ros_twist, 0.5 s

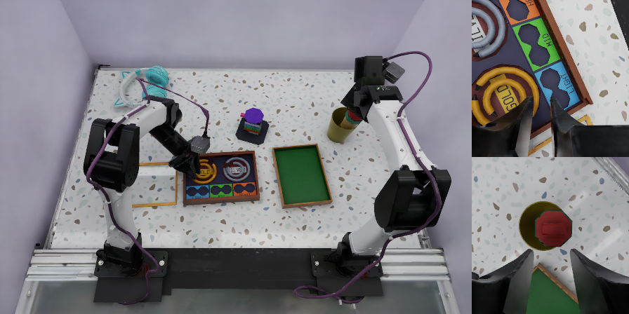R 409 -352 206, 57 -42 -70, -66 -75 -9, 45. L 260 132 70, -43 -67 -60, -90 36 24, 18. Camera -170 24 964, 48 -1 -88, 0 -100 1

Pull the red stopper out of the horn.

right_twist: {linear: {x: 0.035, y: -0.030, z: -0.045}, angular: {x: 0.01, y: -0.02, z: -0.02}}
right_gripper: {position: 0.045}
left_twist: {linear: {x: 0.016, y: -0.062, z: 0.044}, angular: {x: 0.23, y: 0.50, z: 0.44}}
left_gripper: {position: 0.032}
